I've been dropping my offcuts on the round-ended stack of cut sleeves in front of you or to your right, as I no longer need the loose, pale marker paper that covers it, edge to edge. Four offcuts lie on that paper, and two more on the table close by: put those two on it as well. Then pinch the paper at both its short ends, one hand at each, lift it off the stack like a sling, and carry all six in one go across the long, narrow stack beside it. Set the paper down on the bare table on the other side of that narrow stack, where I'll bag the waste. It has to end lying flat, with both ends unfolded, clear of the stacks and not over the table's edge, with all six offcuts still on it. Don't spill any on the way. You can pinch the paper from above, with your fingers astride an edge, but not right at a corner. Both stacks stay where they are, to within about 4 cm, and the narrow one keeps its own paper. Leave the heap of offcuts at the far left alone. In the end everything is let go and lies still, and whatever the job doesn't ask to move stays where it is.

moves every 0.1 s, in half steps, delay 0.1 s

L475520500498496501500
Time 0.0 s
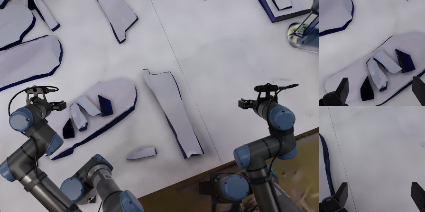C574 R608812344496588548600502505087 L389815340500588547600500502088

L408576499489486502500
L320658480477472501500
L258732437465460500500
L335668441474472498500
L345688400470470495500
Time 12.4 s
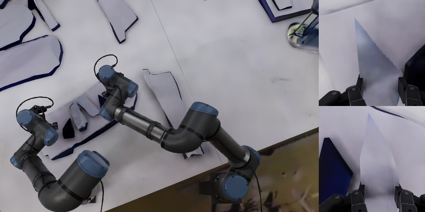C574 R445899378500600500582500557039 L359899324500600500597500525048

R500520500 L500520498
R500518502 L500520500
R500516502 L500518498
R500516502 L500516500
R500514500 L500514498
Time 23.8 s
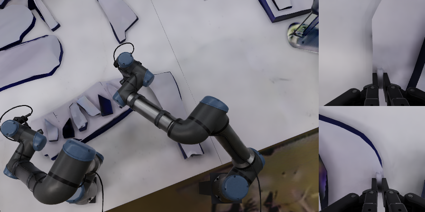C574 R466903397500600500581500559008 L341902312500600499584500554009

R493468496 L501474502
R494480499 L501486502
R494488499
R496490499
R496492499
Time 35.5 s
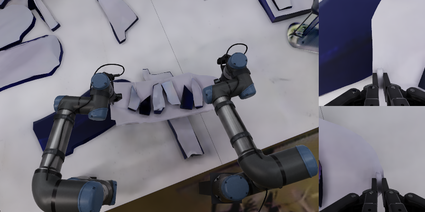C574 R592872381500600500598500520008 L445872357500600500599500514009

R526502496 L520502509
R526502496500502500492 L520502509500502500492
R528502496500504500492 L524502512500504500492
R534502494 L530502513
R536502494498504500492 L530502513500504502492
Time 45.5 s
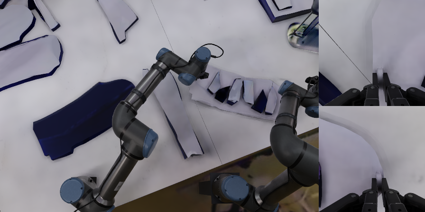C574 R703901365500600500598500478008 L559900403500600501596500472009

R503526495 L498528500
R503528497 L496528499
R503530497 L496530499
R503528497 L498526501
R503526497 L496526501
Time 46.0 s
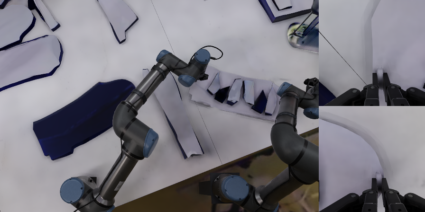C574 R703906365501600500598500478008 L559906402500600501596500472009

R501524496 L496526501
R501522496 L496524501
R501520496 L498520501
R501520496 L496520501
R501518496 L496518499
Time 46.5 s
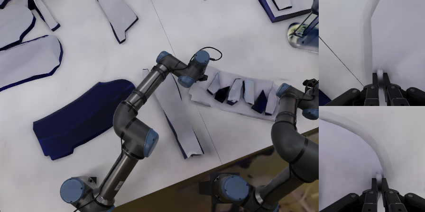C574 R704909365501600500598500478008 L559909403500600501596500472009

R501518496 L496518499
R501516496 L496518499
R501514496 L496516499
R499514496 L498516500
R499514496 L498514500
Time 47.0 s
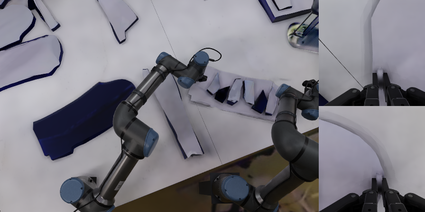C574 R704912365501600500598499478008 L558912403500600501596500472009

R499514498 L498514500
R499512498 L498510500
R499512498 L498512500
R499512498 L498512500
R499512498 L498512500
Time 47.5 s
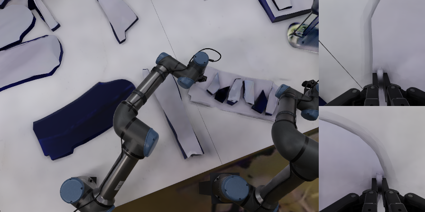C574 R704913364501600500598499478008 L558913403500600501596500472009

R499512498 L498514500
R499512498 L498514500
R499512496 L498514500
R499512496 L499512498
R499512496 L499512498
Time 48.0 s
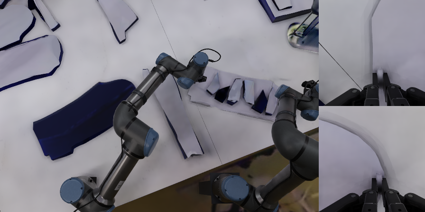C574 R704914364501600500598499478008 L558914403500600501596500472009

R499512498 L499512498
R499510498 L500508500
R499508498 L500508500
R499506498 L500506500
R499506498 L499506498
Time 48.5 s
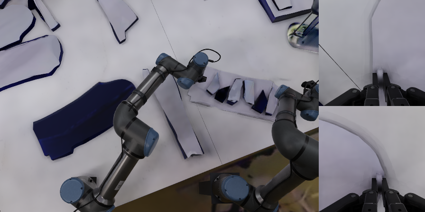C574 R704915364501600500598499478008 L558915403500600501596500472009

R499504498 L499504498
R499502498
hold
hold
R500500500500500500540 L502498500500500500540
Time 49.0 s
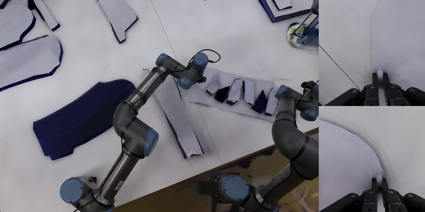C574 R704916364500600500598500478008 L558916403500600500596500472009

R500500500500500500540 L502498500500500500540
R500500500500500500540 L502498500500500500540
R500498500500500500532 L498502500500500500533
R500486500500500500540 L498490500500500500540
R500474500500500500540 L498478500500500500540
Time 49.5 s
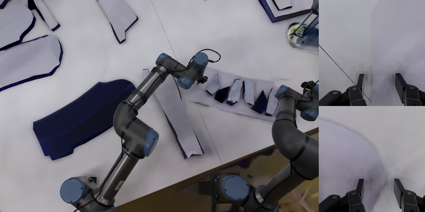C574 R704916364500600499598500478049 L558916403500600500596500472049

R501464502502500500535 L500462502500500500536
R501462504502500500522 L501458502500500500523
R503462503502500500510 L501458502500500500510
R503464503 L501462502
R503464503 L500462502
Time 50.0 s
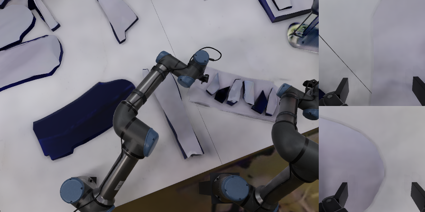C574 R704909364499600499598501478087 L558910402500600499596500472088

R501464502 L500462502
R501462502 L500460502
R501462502 L501460502
R501460502 L501458502
R501460502 L500458502
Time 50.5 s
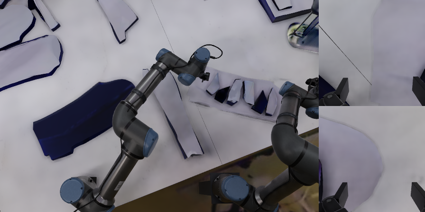C574 R704902364499600500598501478087 L558903403500600499596500472088

R501464502 L500462502
R501478502 L500476502
R501488502 L501486502
R501494502 L500494502
R501494502 L500494502
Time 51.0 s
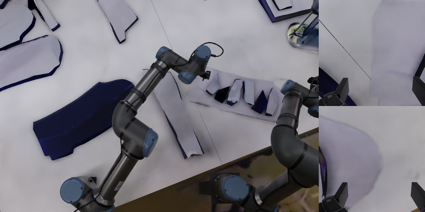C574 R704898364499600500598501478087 L558898403500600499596500472088

R501494502 L500496502
R501496502 L500494502
L500494502
hold
hold
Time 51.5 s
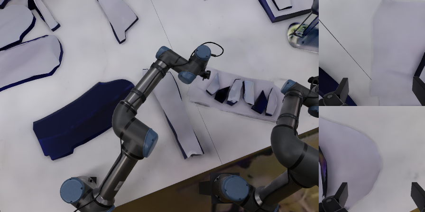C574 R704897364500600500598500478087 L558897403500600500596500472088

hold
hold
hold
hold
hold
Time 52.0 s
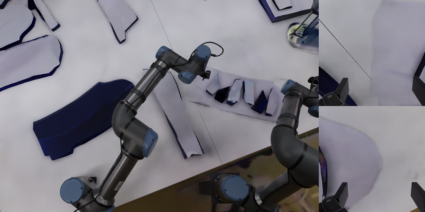C574 R704897364500600500598500478087 L558897403500600500596500472088

hold
hold
hold
hold
hold
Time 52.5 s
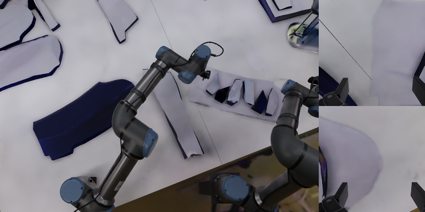C574 R704897364500600500598500478087 L558897403500600500596500472088

done
